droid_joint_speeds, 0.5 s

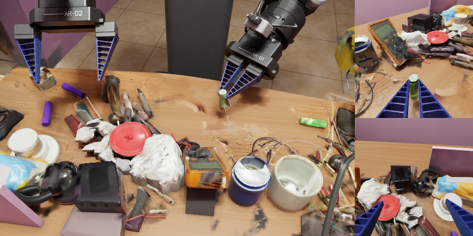R joints 25 -11 6 -136 -13 48 -94, 345 -222 184, 82 11 -56, 14 -99 0, 103. L joints 24 23 -31 -102 -46 -8 44, 258 54 82, 74 -57 -36, -61 -80 0, 16. Camera 674 4 501, -63 -8 -78, -11 99 -1

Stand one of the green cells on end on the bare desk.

[0.00, 0.00, 0.00, 0.00, 0.00, 0.00, 0.00, 0.00, -0.05, -0.35, 0.33, 0.52, 0.19, -0.70, 0.44, 1.00]
